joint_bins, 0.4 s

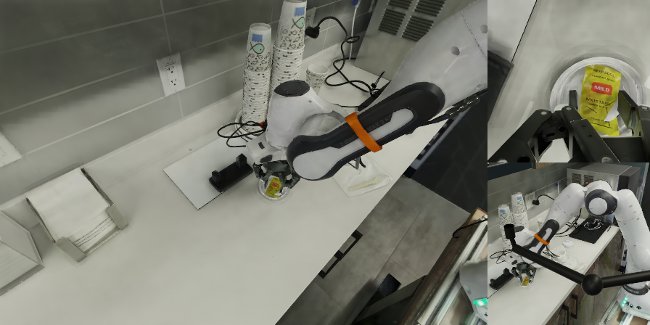R joints 29 28 -5 -117 1 144 -94, 546 244 13, 0 -1 -100, -87 -50 0, 46. Camera 269 607 620, 50 -43 -75, -63 -78 3

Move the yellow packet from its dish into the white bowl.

128 128 128 128 128 128 129 0
